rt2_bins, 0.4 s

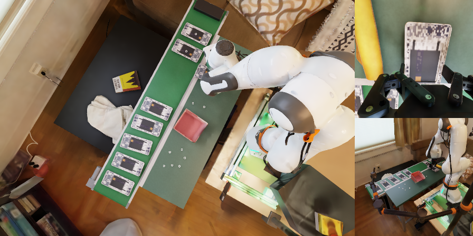R 397 -163 317, -2 0 -100, -13 99 1, 80. Camera 374 217 1407, 5 -8 -100, -85 -52 0

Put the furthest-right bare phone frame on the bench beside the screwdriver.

0 118 119 120 128 128 128 141
